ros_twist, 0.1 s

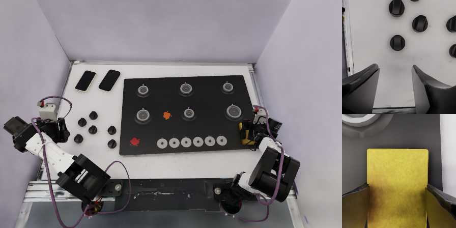R 288 -402 46, 72 1 -69, 1 -100 0, 70. L 192 462 172, 71 -1 -71, 1 -100 2, 46. Camera -166 5 992, 50 -1 -87, 3 -100 2

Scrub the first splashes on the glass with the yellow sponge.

right_twist: {linear: {x: 0.036, y: 0.004, z: 0.003}, angular: {x: -0.01, y: 0.01, z: 0.03}}
right_gripper: {position: 0.030}
left_twist: {linear: {x: 0.000, y: 0.000, z: 0.000}, angular: {x: 0.00, y: 0.00, z: 0.00}}
left_gripper: {position: 0.046}
